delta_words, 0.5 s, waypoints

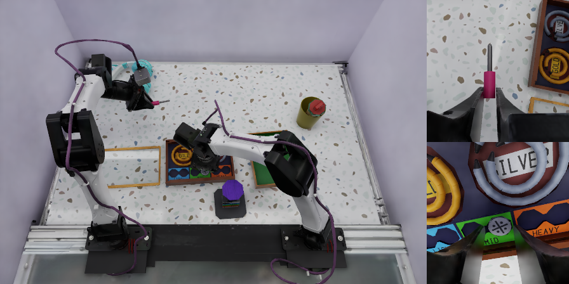R -15 934 406, 4 95 30, 99 2 -17, 39. L -204 820 599, 83 51 23, 28 -2 -96, 14. Camera 964, 1 88 48, 100 -1 0

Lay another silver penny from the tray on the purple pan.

R right 29 up 38 away 5 tipnear 1 open 1 L right 0 cw 1 close 14
